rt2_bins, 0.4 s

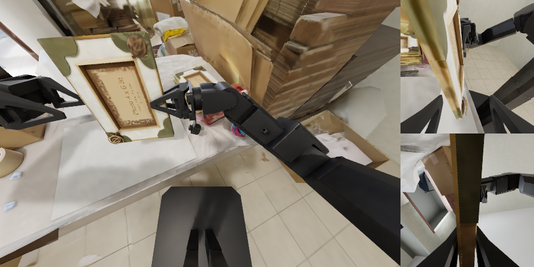R 421 128 236, -12 99 -3, -92 -10 38, 20. L 387 298 257, 1 -96 -27, -94 -10 33, 60. Base. Camera 217 24 438, 50 -1 -86, 0 -100 2

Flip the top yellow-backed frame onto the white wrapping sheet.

0 135 142 110 98 175 101 240 138 154 134 159 98 119 102 128 128 128
